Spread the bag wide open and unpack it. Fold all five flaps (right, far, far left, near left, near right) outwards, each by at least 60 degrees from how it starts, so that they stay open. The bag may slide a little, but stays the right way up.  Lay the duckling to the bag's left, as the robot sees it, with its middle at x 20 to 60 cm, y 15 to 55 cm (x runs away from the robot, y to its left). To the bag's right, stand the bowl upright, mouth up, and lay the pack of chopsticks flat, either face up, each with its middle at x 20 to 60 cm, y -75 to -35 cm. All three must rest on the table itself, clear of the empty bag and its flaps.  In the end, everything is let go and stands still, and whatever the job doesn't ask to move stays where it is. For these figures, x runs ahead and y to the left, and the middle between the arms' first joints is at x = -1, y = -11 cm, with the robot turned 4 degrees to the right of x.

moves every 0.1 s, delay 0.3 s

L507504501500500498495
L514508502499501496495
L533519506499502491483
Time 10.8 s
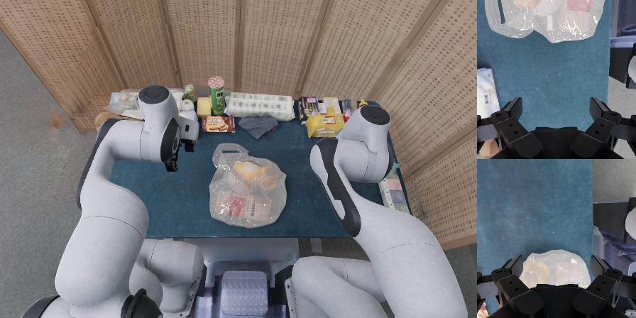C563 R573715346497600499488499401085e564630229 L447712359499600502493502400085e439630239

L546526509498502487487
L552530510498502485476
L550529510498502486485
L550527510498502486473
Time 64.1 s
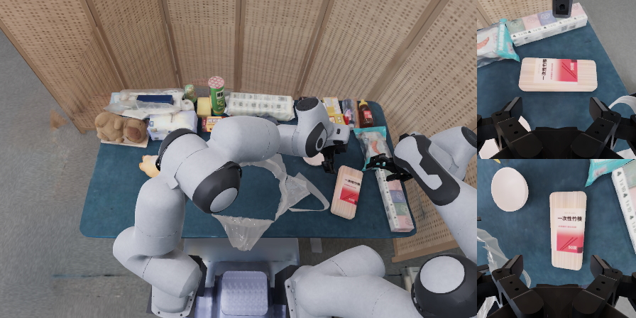C563 R626733355472595511589530465085e596629247 L593739368551584482467500406085e475640315

hold
hold
hold
hold
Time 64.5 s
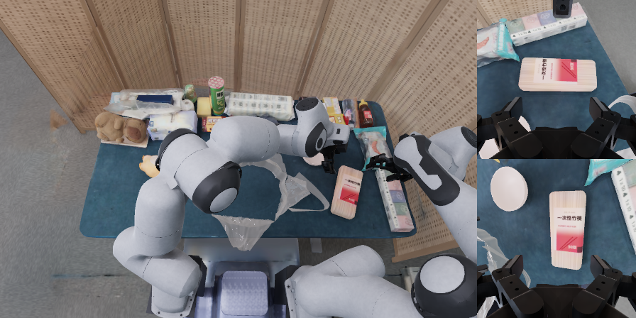C563 R626733355472595511589530465085e596629247 L593739368551584482467500406085e475640315

hold
hold
hold
hold
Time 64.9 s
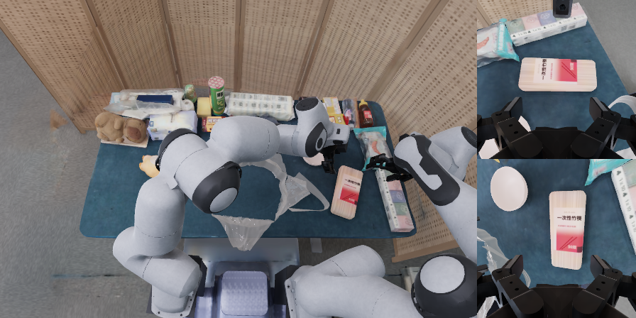C563 R626733355472595511589530465085e596629247 L593739368551584482467500406085e475640315

hold
hold
hold
hold
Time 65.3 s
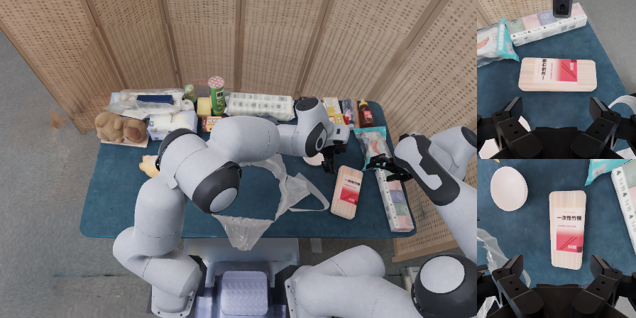C563 R626733355472595511589530465085e596629247 L593739368551584482467500406085e475640315

done
